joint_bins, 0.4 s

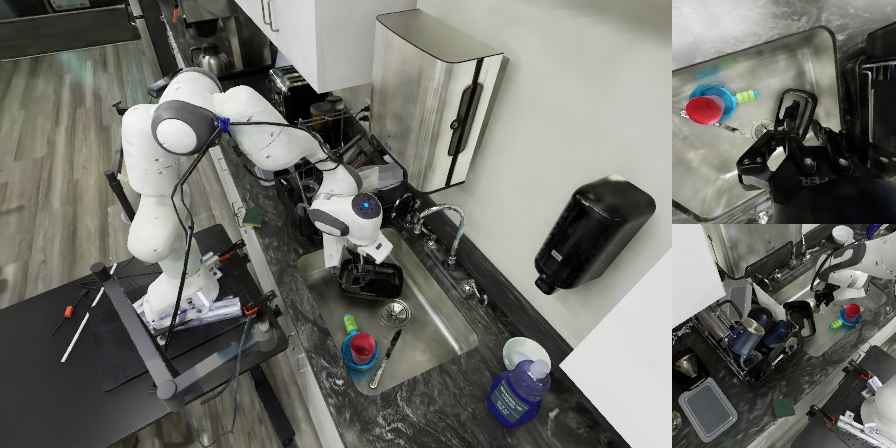R joints -29 13 -1 -135 28 144 -27, 458 -212 240, 13 24 -96, 44 85 28, 43. Camera 8 -813 1172, 37 59 -71, 85 -53 0

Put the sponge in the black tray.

147 60 140 99 65 93 155 235
